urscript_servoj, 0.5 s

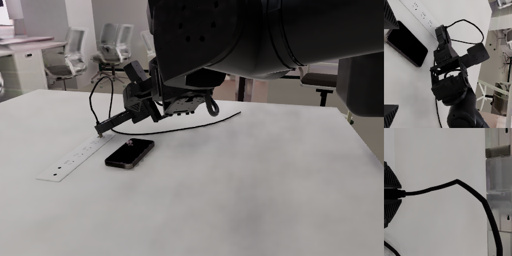R joints -61 -8 94 -59 -88 -9 -52, 681 7 36, 88 -1 -47, -2 -100 -1, 15. L joints -73 95 -87 -120 64 9 -34, 414 223 190, 40 -75 -53, -89 -46 -1, 99. Camera 242 768 362, 19 -91 -37, -98 -21 0
servoj([-1.0731, -0.1465, 1.6325, -1.0270, -1.5346, -0.1490, -0.8995]) # right
rq_move(218) # right
servoj([-1.2704, 1.6630, -1.5207, -2.1023, 1.1148, 0.1543, -0.6018]) # left
rq_move(21) # left

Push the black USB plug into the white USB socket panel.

servoj([-1.0533, -0.1323, 1.6389, -0.9975, -1.5278, -0.1629, -0.8818]) # right
rq_move(255) # right
rq_move(19) # left
